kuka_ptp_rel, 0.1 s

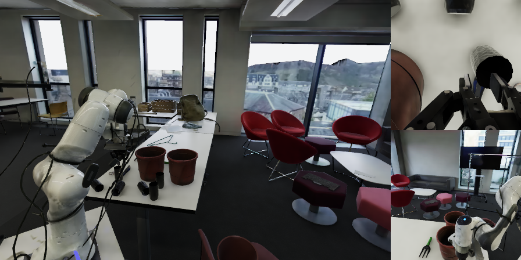R joints 20 34 43 -109 -31 131 23, 324 536 128, 1 -1 -100, -83 55 -1, 31. Camera 38 -740 735, 56 78 -28, 82 -57 3

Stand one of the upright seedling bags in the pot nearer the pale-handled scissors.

PTP_REL {A1 0.03, A2 -0.06, A3 -0.04, A4 -0.04, A5 -0.09, A6 -0.04, A7 0.04}
GRIP(30.6)
